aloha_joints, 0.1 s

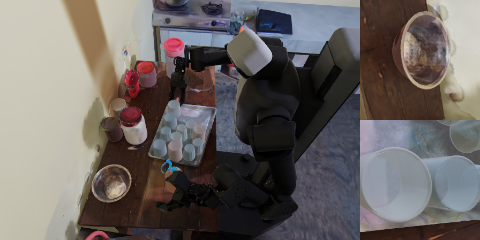R joints -6 -47 14 -110 11 29 78, 389 -239 47, 6 49 -87, 99 -12 0, 36. L joints 19 11 28 -153 -14 75 -56, 377 331 177, 77 -23 -60, -28 -96 1, 92. Camera 243 688 1150, 8 -59 -80, -99 -13 0
[0.336, 0.188, 0.485, -2.674, -0.244, 1.303, -0.970, 1.00, -0.111, -0.826, 0.247, -1.926, 0.201, 0.507, 1.369, 0.39]

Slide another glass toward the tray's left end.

[0.336, 0.188, 0.485, -2.674, -0.244, 1.303, -0.970, 1.00, -0.083, -0.804, 0.276, -2.019, 0.231, 0.588, 1.353, 0.39]
